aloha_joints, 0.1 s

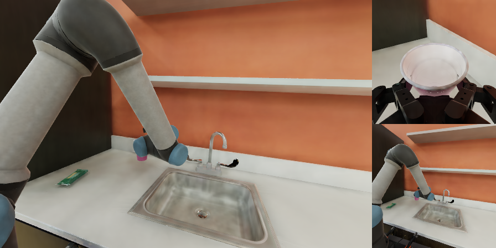R joints -203 -62 119 -158 -29 -78, 628 112 228, 43 77 -47, 88 -48 0, 76. Camera -62 -324 508, 95 25 -16, 27 -96 6
[-3.546, -1.077, 2.076, -2.751, -0.500, -1.360, 0.89]

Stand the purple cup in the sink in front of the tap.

[-3.559, -1.082, 2.078, -2.734, -0.499, -1.378, 0.89]
